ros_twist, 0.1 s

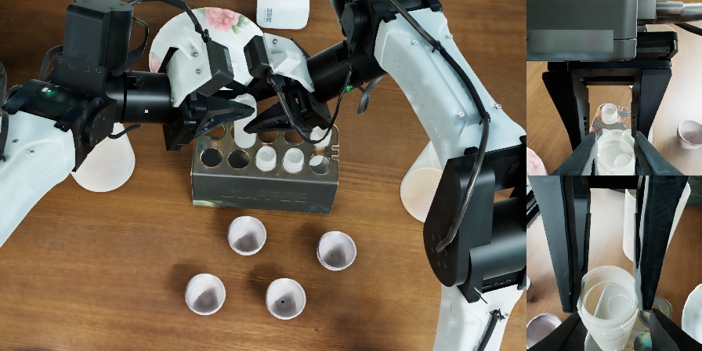R 360 -6 202, -21 83 -52, 97 23 -3, 39. L 353 8 240, 20 -90 -39, -98 -22 1, 22. Camera 4 3 856, 38 -4 -92, 1 -100 4

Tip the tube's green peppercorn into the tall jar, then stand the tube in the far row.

right_twist: {linear: {x: -0.003, y: -0.004, z: 0.001}, angular: {x: 0.00, y: 0.00, z: 0.00}}
right_gripper: {position: 0.039}
left_twist: {linear: {x: 0.000, y: 0.000, z: 0.000}, angular: {x: 0.00, y: 0.00, z: 0.00}}
left_gripper: {position: 0.018}
